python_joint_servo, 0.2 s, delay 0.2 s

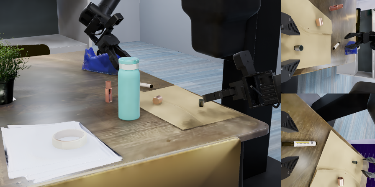R joints -44 -87 78 -110 -27 -23 66, 226 -226 64, -34 63 -70, 88 47 -1, 58. L joints -23 94 -89 -108 30 -46 -27, 152 202 52, 9 -91 -41, -100 -10 0, 58. Camera 1021 1168 462, -50 -82 -30, -85 52 0
right.servo_j([-0.768, -1.520, 1.369, -1.926, -0.465, -0.398, 1.157])
right.gripper.move(0.058)
left.servo_j([-0.400, 1.635, -1.546, -1.883, 0.531, -0.799, -0.463])
left.gripper.move(0.058)

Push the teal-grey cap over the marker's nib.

right.servo_j([-0.749, -1.502, 1.382, -1.939, -0.429, -0.382, 1.110])
right.gripper.move(0.047)
left.servo_j([-0.379, 1.514, -1.570, -1.741, 0.541, -0.915, -0.464])
left.gripper.move(0.057)
